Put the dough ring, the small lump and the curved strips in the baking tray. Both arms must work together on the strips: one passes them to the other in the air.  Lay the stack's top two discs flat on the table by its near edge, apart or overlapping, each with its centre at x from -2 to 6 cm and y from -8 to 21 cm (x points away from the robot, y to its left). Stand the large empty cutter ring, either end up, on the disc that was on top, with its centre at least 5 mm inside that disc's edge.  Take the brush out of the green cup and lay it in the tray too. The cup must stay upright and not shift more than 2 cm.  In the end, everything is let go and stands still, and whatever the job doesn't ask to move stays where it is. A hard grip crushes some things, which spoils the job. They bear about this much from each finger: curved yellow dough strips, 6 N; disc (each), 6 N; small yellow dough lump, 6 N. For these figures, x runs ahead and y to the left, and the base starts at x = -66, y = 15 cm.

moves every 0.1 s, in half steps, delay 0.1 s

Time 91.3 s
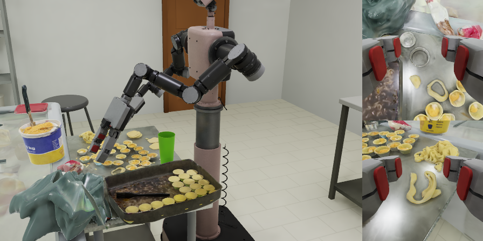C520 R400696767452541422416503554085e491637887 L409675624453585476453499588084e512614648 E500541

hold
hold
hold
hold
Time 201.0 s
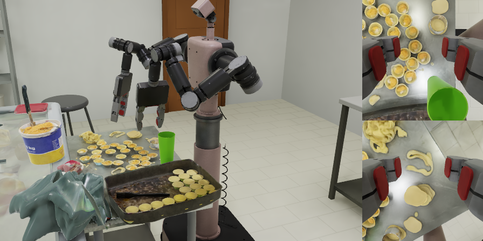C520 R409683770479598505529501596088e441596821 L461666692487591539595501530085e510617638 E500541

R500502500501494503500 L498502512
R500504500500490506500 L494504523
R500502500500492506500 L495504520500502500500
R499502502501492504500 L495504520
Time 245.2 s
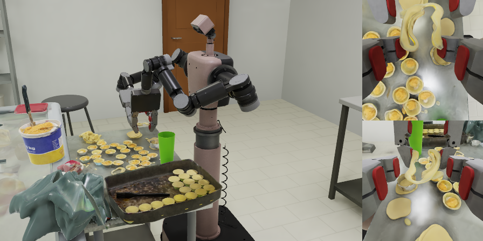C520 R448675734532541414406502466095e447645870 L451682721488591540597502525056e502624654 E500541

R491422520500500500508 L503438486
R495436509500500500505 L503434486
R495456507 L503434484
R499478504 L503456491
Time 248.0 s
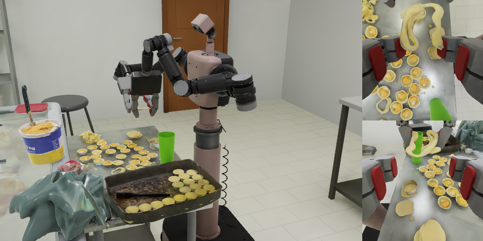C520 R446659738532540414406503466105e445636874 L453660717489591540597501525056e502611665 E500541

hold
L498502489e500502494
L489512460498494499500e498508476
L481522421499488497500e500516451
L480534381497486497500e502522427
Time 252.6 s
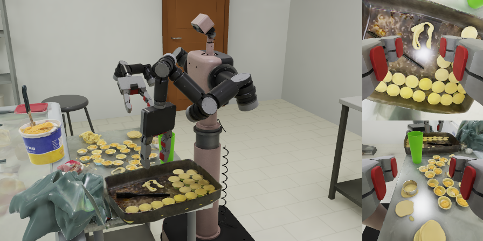C520 R446659738532540414406503466105e445636874 L472676612489598514579500562076e525616610 E500541

L500480500
L500494500
hold
L500500500500500500505
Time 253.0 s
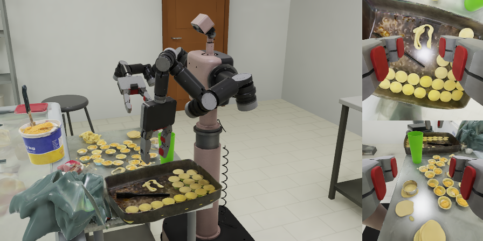C520 R446659738532540414406503466105e445636874 L472672612488598513579501561076e525612610 E500541

hold
hold
hold
hold
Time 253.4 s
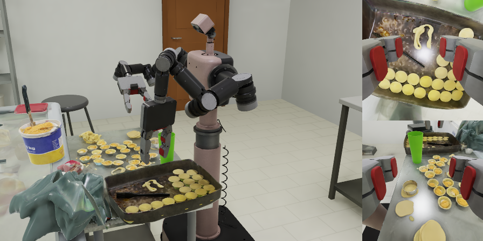C520 R446659738532540414406503466105e445636874 L472672612488598513579501561075e525612610 E500541

L500500500500500500505
hold
hold
hold
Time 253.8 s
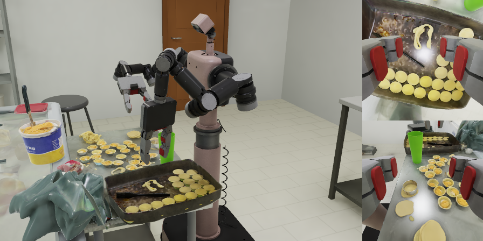C520 R446659738532540414406503466105e445636874 L472672612488598513579501561077e525612610 E500541

hold
L498498499500500500505
hold
hold
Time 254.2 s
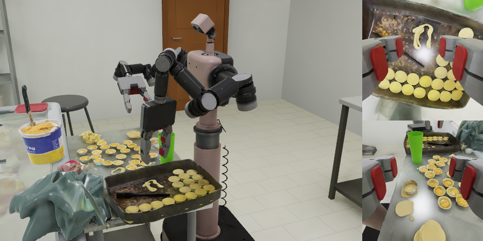C520 R446659738532540414406503466105e445636874 L472672612489598514579500561076e525612610 E500541

hold
hold
hold
hold
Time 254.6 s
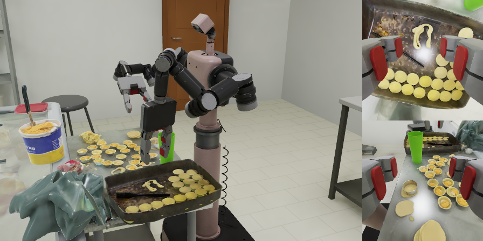C520 R446659738532540414406503466105e445636874 L472672612489598514579500561077e525612610 E500541

hold
hold
hold
hold
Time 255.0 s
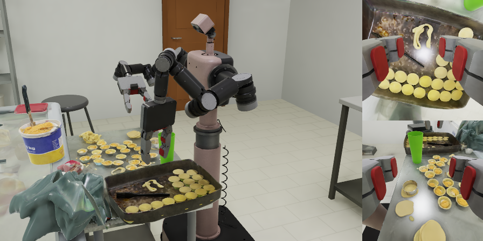C520 R446659738532540414406503466105e445636874 L472672612489598514579500561076e525612610 E500541

hold
hold
hold
hold
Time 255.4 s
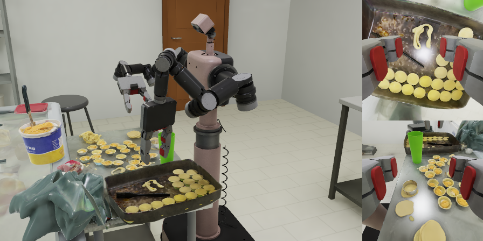C520 R446659738532540414406503466105e445636874 L472672612489598514579500561076e525612610 E500541

hold
hold
hold
hold
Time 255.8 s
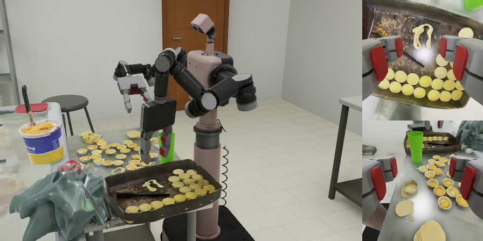C520 R446659738532540414406503466105e445636874 L472672612489598514579500561077e525612610 E500541

hold
L500500500500500500505
hold
hold
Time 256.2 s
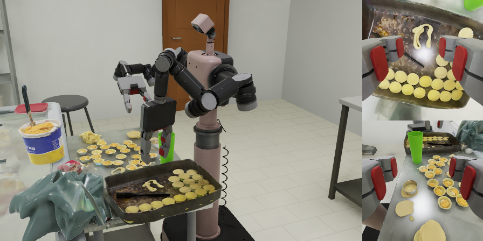C520 R446659738532540414406503466105e445636874 L472672612489598514579500561076e525612610 E500541

hold
hold
L500500500500500500505
hold
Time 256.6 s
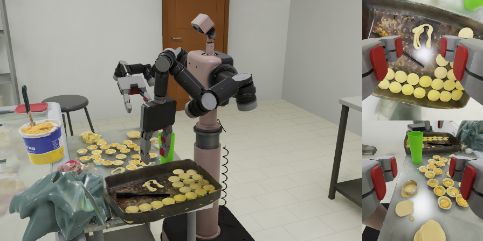C520 R446659738532540414406503466105e445636874 L472672612489598514579500561076e525612610 E500541

hold
hold
hold
L500500500500500500505
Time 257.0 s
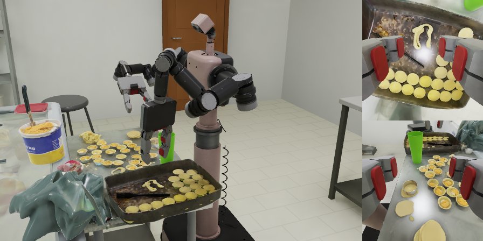C520 R446659738532540414406503466105e445636874 L472672612489598514579500561075e525612610 E500541

hold
hold
hold
hold
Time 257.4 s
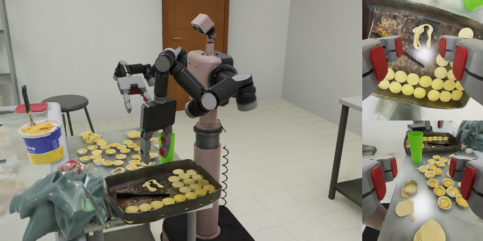C520 R446659738532540414406503466105e445636874 L472672612489598514579500561075e525612610 E500541

L500498500500500500505
hold
hold
hold
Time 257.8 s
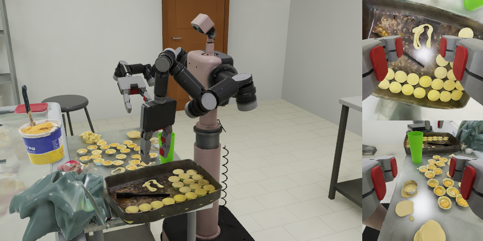C520 R446659738532540414406503466105e445636874 L472672612489598514579500561077e525612610 E500541

hold
L500500500500500500505
hold
hold
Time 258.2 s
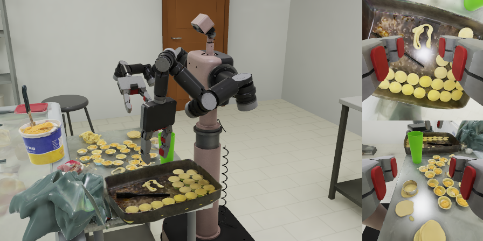C520 R446659738532540414406503466105e445636874 L472672612489598514579500561075e525612610 E500541

hold
L499500502501498498500e497498503
L494504506499492496500e490498509
L485508514498484495500e484498516
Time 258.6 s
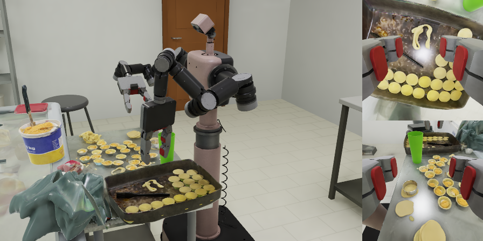C520 R446659738532540414406503466105e445636874 L472672613490599514578499562075e524612611 E500541

L480512521496476492500e475498523
L474516525495470490500e469496534
L471518528493466489500e465492541
L468516529491464490505e462492548
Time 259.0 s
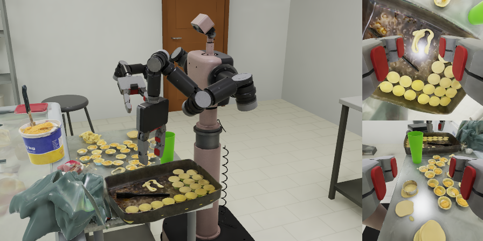C520 R446659738532540414406503466105e445636874 L468675617494599509565497576076e519611617 E500541

L466514530486462491500e460490554
L465512532484460492500e462486559
L464508530482458496500e467482558
L465502526479460499500e470484561
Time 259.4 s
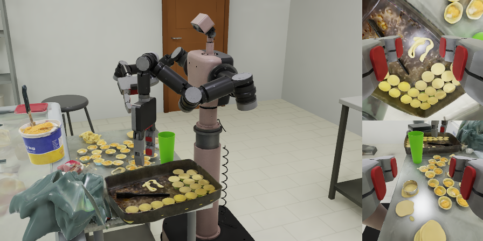C520 R447659738532540414406503466105e445636874 L460678623498600498538503592075e511610628 E500541

L465500526480462502505e472482560
L467494520480464503500e477482560
L471490517481468506500e482484557
L472490518483474507500e488482547
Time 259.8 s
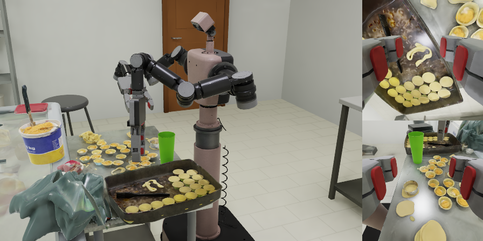C520 R447659738533540414406503466105e445635874 L453678628499598483510518598077e505607640 E500541

Re496510501 L479488512485478507500e492484540
Re496512501 L483490511489484507505e496488530
L490492505494492504500e500488519
Re494510500 L497496501e500492511
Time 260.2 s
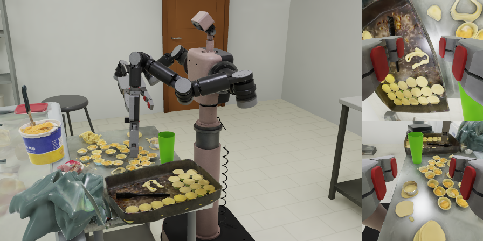C520 R447659738532540414406502466105e446635874 L449676630497596473495526596076e503606646 E500541

Re494514500
Re493508502 Le502492507
Re492506504 L500498500498498499505e502490507
Re492506504 Le502490507
